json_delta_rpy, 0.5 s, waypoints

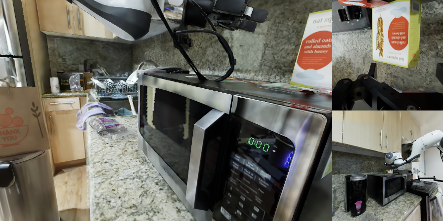R 748 -332 424, 44 -87 -22, 89 45 0, 86. Camera 319 -456 321, 71 65 -27, 69 -73 6

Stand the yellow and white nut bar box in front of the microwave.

{"arm": {"position": {"x": 39.3, "y": -28.4, "z": -9.4}, "rotation": {"roll": -0.6, "pitch": -0.1, "yaw": -0.8}, "grip": 0.97}}
